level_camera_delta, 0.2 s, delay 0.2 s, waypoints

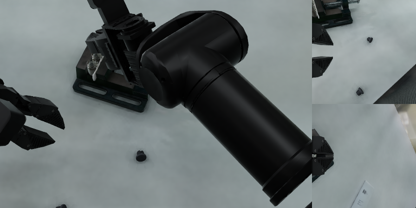R -108 693 516, -40 70 59, 83 0 56, 5. L -176 678 318, 45 88 15, -58 41 -70, 24. Camera 772, 0 88 47, 100 0 0

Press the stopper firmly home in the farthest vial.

R502499501500499499503 L500500500500499499501
